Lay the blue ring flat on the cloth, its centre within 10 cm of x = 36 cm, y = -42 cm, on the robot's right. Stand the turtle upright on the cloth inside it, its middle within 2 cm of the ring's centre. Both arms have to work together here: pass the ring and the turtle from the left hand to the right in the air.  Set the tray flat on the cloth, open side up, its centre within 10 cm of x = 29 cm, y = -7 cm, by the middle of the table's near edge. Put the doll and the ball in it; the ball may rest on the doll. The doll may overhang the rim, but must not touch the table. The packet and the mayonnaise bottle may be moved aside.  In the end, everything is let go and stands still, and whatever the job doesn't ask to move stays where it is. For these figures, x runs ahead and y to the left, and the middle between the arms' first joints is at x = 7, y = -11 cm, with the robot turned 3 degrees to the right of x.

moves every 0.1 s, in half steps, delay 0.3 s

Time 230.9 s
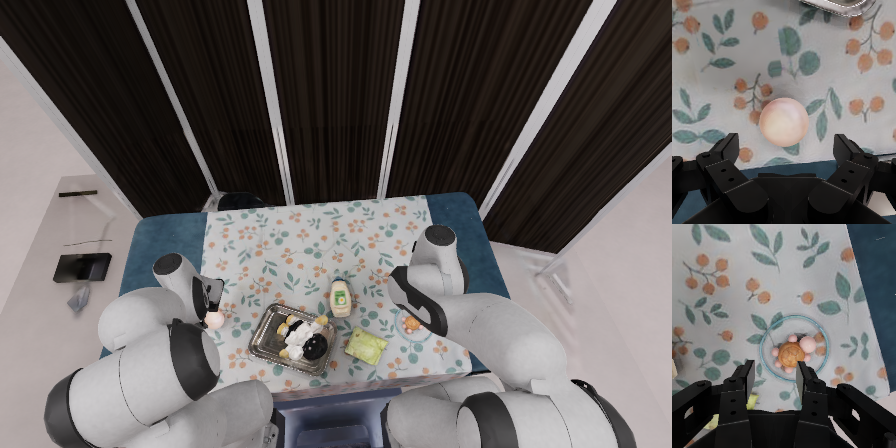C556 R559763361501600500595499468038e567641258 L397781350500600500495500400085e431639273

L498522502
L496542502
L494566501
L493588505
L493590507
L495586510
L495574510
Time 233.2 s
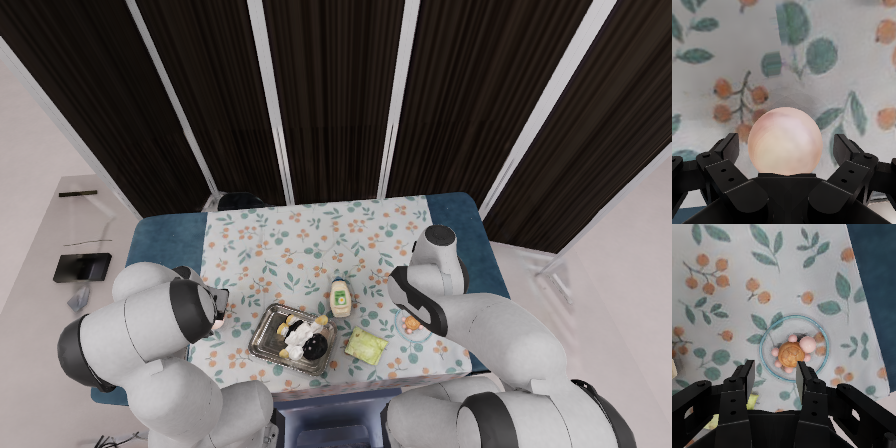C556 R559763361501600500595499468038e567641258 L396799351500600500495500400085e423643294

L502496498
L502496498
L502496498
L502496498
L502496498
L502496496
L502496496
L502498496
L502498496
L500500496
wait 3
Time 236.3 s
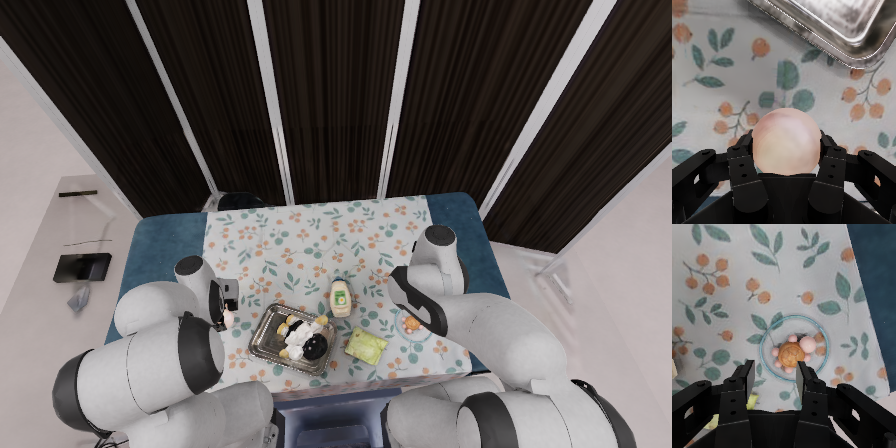C556 R559763361501600500595499468038e567641258 L414785345500599490526490404050e434639274

L600504430484444516490
L564540446491462513490
L530568467493478507490
L514586483496486504490
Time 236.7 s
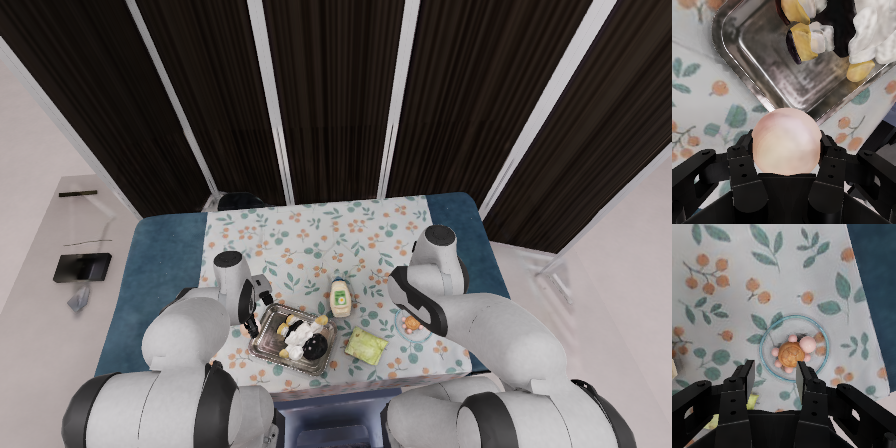C556 R559763361501600500595499468038e567641258 L436780336498598478559483421050e440639264

L511580495496492500490
L510572501496494500490
L507558507
L505546509
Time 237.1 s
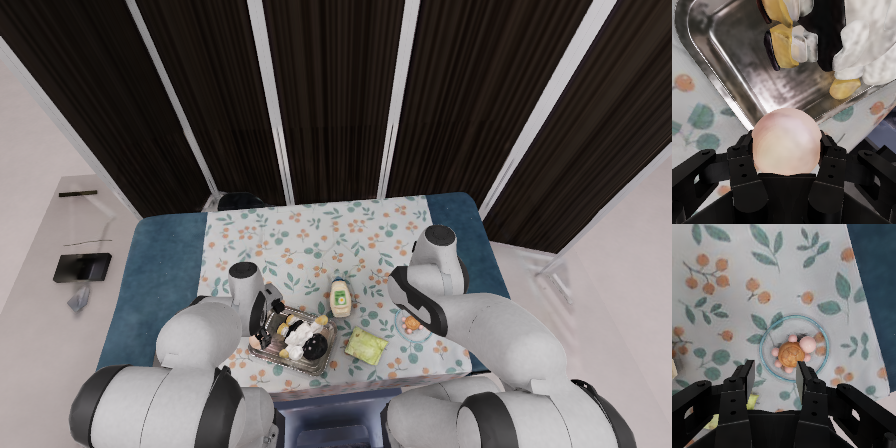C556 R559763361501600500595499468038e567641258 L439789331497597477566484427050e441639267

L503532510
L503520512
L503512514
L502508516
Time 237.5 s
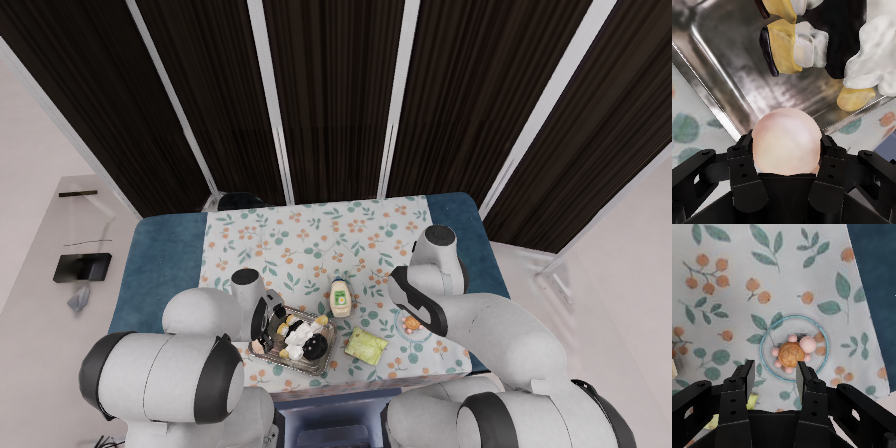C556 R559763361501600500595499468038e567641258 L440795330498597476567483428050e439639276

L502508516
L503508514
L503508512
L503508506
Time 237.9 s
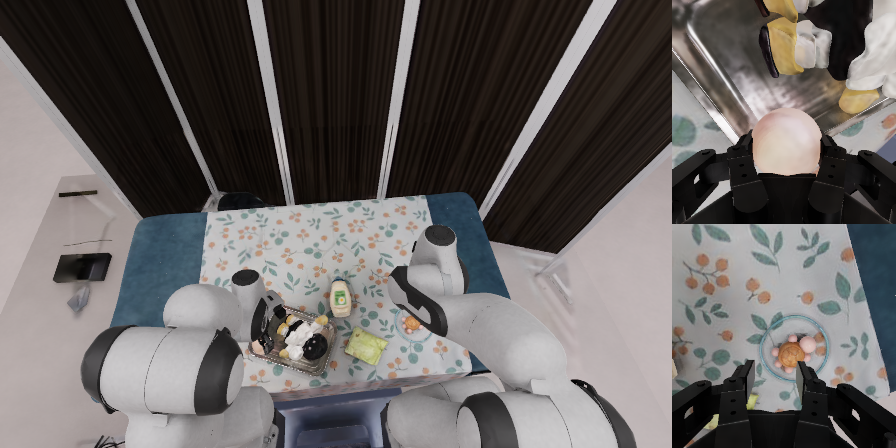C556 R559763361501600500595499468038e567641258 L439796330498597476567483428050e439639279

L502506504
hold
hold
hold
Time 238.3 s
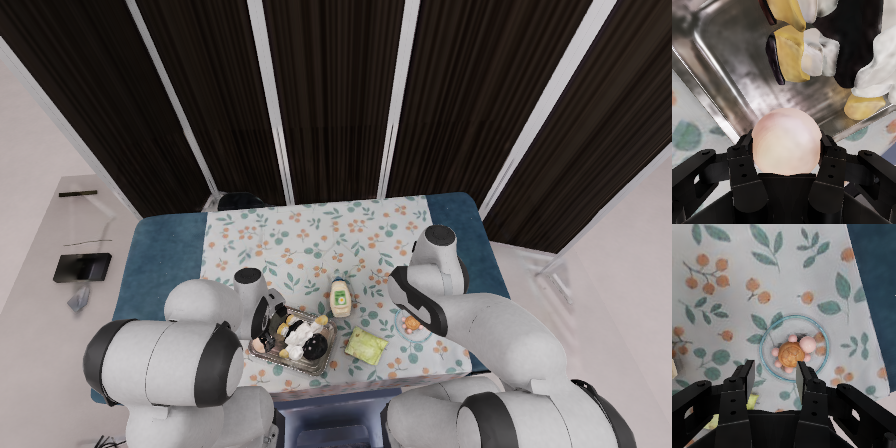C556 R559763361501600500595499468038e567641258 L440797332498597475568483428050e438640281

hold
hold
hold
hold
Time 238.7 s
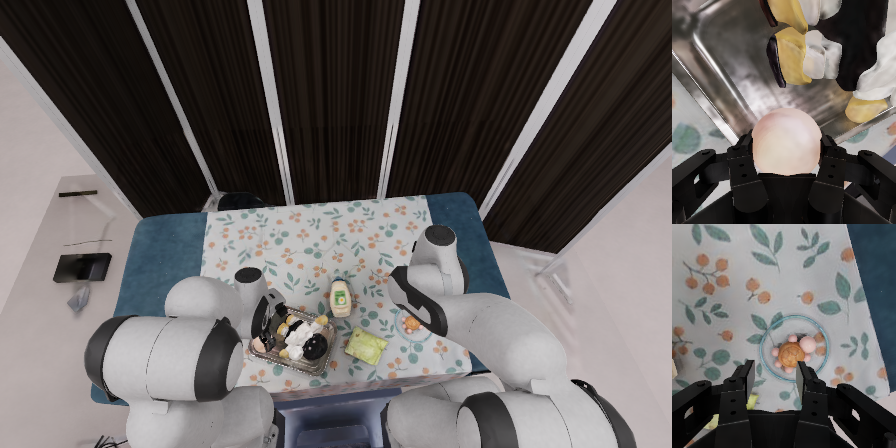C556 R559763361501600500595499468038e567641258 L440797332498597475568483428050e438640282

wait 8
L500498496
L500498496
L501500494
L500500496
hold
hold
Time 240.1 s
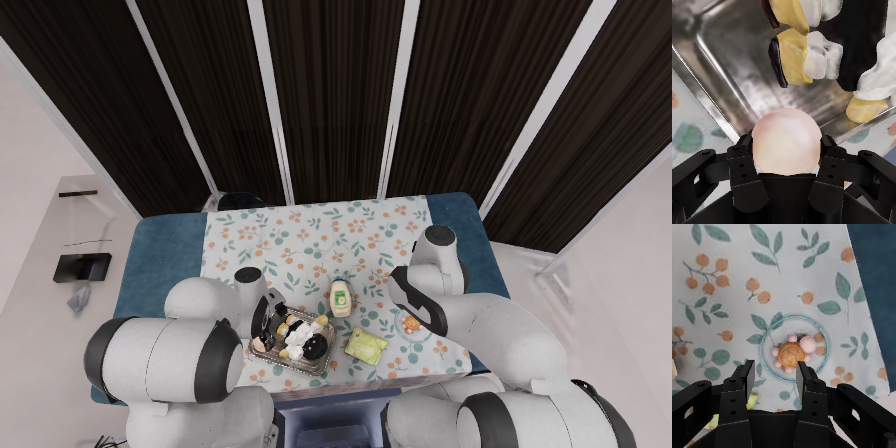C556 R559763361501600500595499468038e567641258 L440797332498597475568484428050e438640282

hold
hold
L502500500500500500532
L502500500500500500532
L502500500500500500532
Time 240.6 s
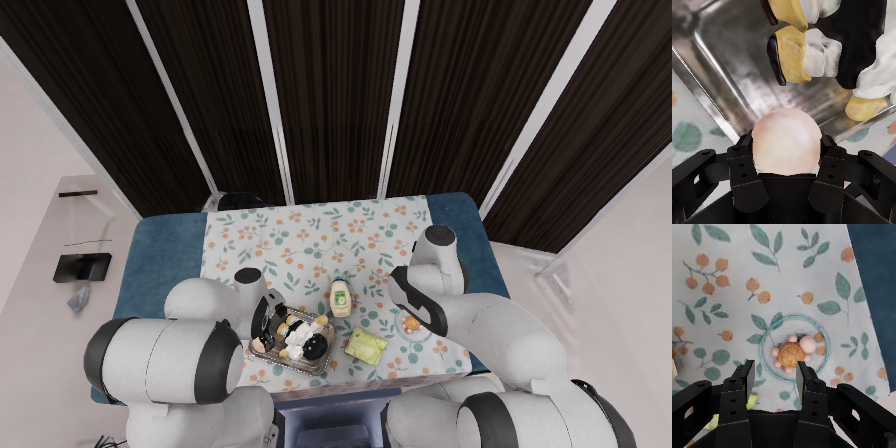C556 R559763361501600500595499468038e567641258 L440797332497597475568484428050e438640282

L502500500500500500524
L501476506500500500515
L503454512500500500506
L504408521
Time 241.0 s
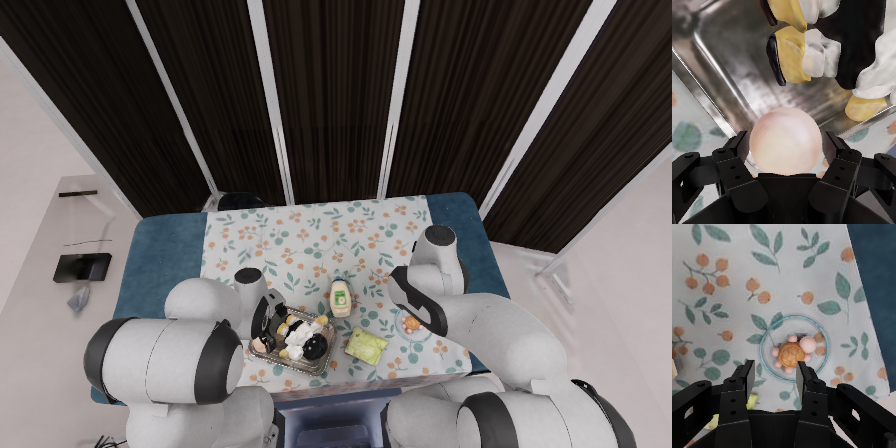C556 R559763361501600500595499468038e567641258 L440797332497597475567484428077e438640281

L507370531
L507340533
L507326531
L506346519501502494500
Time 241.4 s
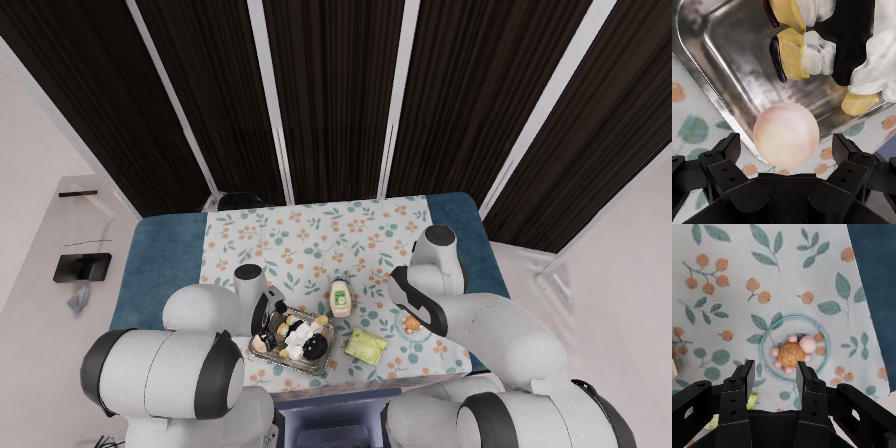C556 R559763361501600500595499468038e567641258 L440789333496597475568484429083e440640272

L507372509501502494500
L508422501499502492500
L510460497497502492500
L511486495495502491500
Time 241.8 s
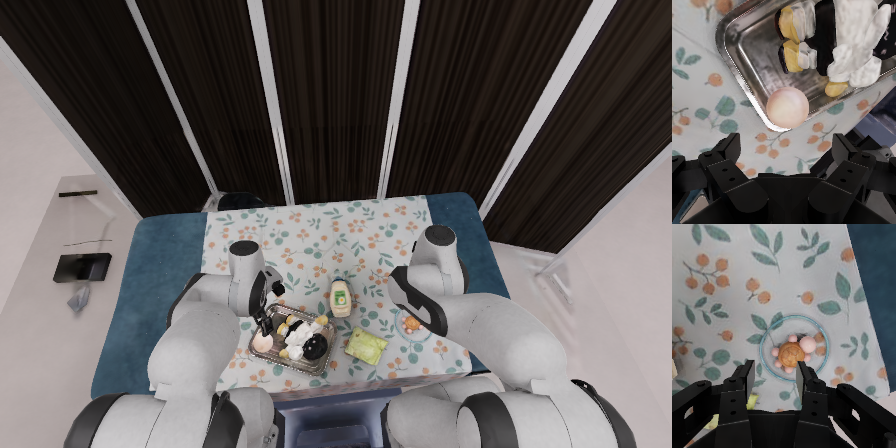C556 R559763361501600500595499468038e567641258 L439766338494597476568487428083e443641253

L511496495495502491500
L510498497495502491500
L510498497495502491500
L510498499495500491500
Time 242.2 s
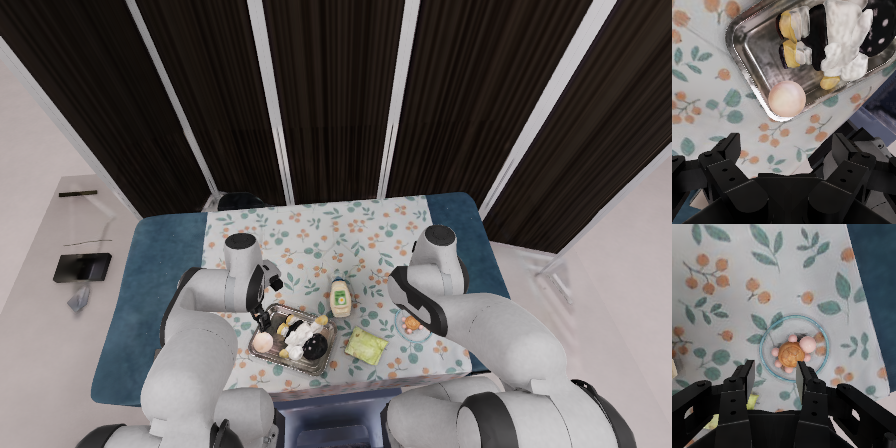C556 R559763361501600500595499468038e567641258 L439762338494597477568488428083e444643247

L508498503497500494500
L506498505
L504500504
L502500504
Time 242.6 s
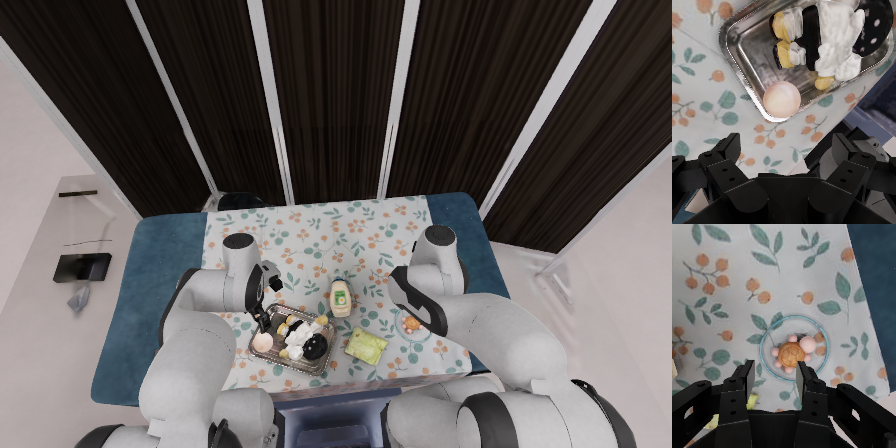C556 R559763361501600500595499468038e567641258 L440762337497597476568484428083e443643247

hold
hold
hold
hold
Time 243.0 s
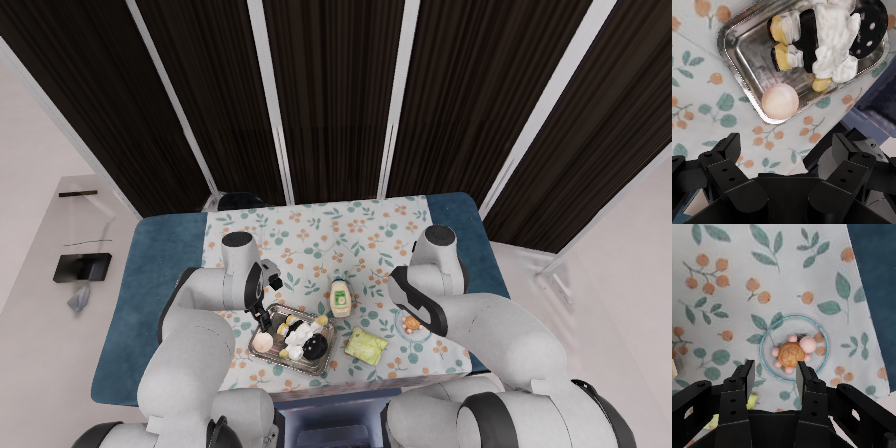C556 R559763361501600500595499468038e567641258 L441761338498597475567483428083e443642248

hold
hold
hold
hold
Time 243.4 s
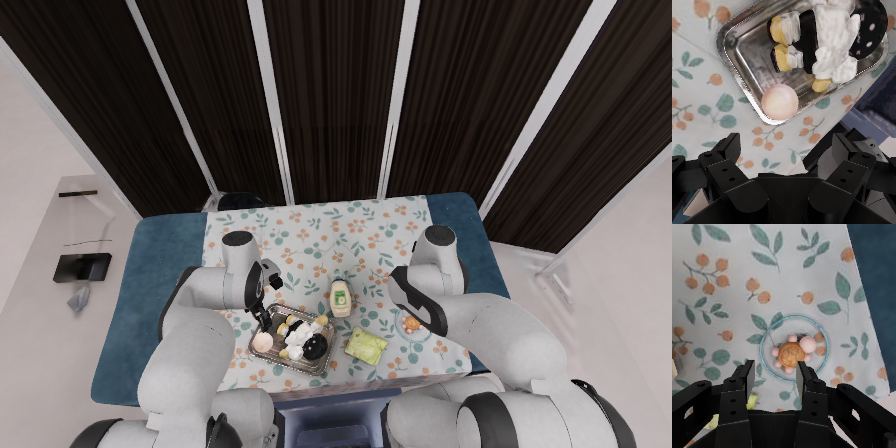C556 R559763361501600500595499468038e567641258 L441761338498597475567483428083e443642248

hold
hold
hold
hold
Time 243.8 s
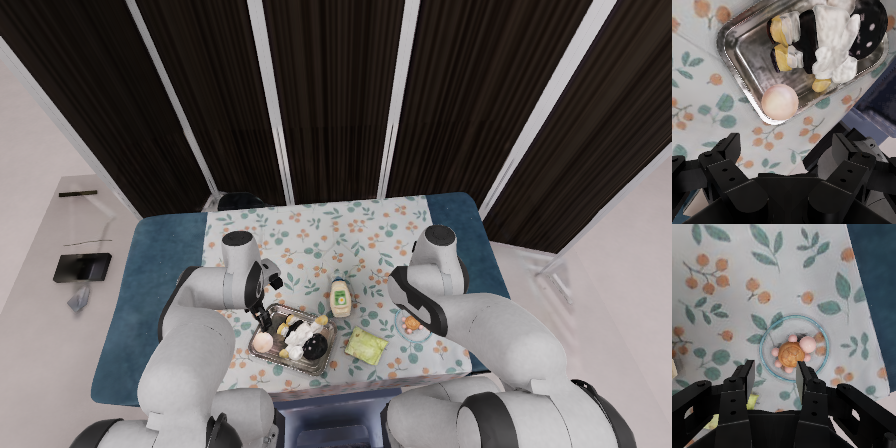C556 R559763361501600500595499468038e567641258 L441761338498597475567483428083e443642248

hold
hold
hold
hold
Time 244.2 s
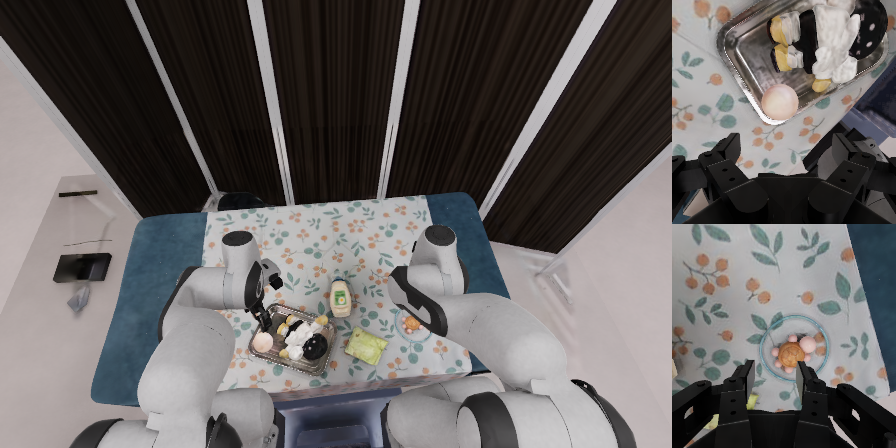C556 R559763361501600500595499468038e567641258 L441761338498597475567483428083e443642248

done
